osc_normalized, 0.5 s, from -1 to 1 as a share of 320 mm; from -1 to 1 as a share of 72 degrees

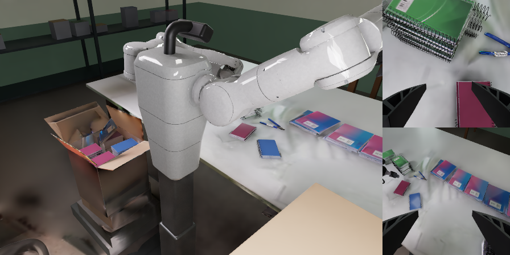R 459 -369 449, 50 31 -81, 52 -85 0, 89. L 535 165 83, 35 4 -93, 22 -97 4, 88. Camera -534 -645 779, 58 63 -52, 74 -68 0

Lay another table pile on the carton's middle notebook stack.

[0.000, 0.000, 0.000, 0.000, 0.000, 0.000, -1.00, -0.151, -0.208, -0.046, 0.004, 0.119, -0.005, -1.00]
